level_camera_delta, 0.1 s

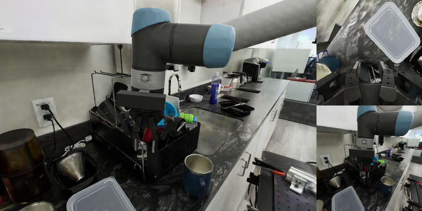R -34 232 342, -7 100 1, -99 -7 10, 36. Camera 588, 0 34 94, 100 0 0

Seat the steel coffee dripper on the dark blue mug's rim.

R401526460500490504499
